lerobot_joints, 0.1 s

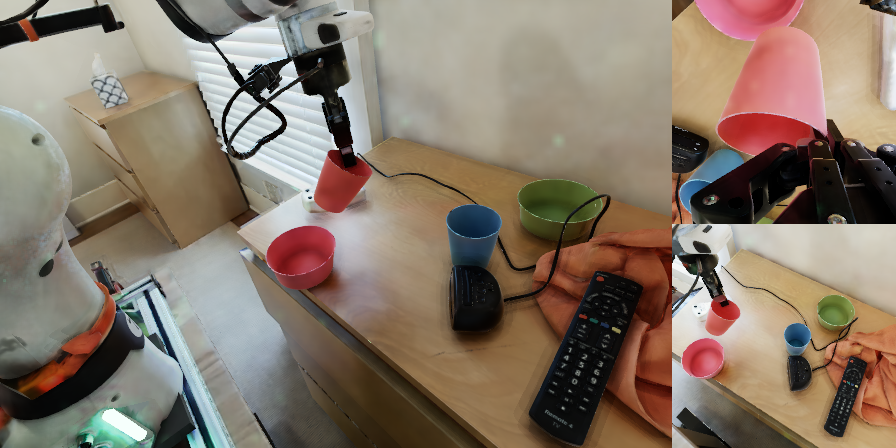R joints 41 -5 -29 -146 -20 138 58, 434 64 150, -1 -19 -98, 50 85 -17, 5. Camera 136 -391 441, 38 70 -61, 79 -58 -18
{"j1.pos": 41.5, "j2.pos": -5.2, "j3.pos": -29.1, "j4.pos": -145.6, "j5.pos": -20.2, "j6.pos": 137.6, "j7.pos": 57.6, "grip.pos": 6}

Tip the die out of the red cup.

{"j1.pos": 41.9, "j2.pos": -7.9, "j3.pos": -29.8, "j4.pos": -147.0, "j5.pos": -12.4, "j6.pos": 133.1, "j7.pos": 48.9, "grip.pos": 0}
